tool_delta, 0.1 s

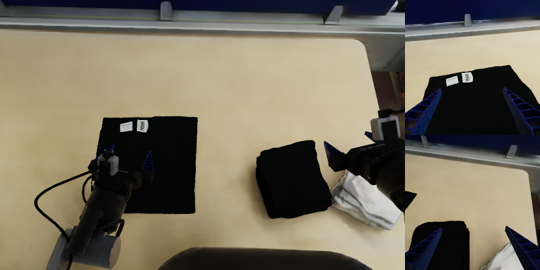R 343 656 288, -19 59 79, 97 -1 24, 103. L -198 781 308, 18 28 94, 98 0 -18, 103. Camera 889, 0 91 41, 100 0 0

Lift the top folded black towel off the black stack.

R498498499500500505500 L504504497497500497500
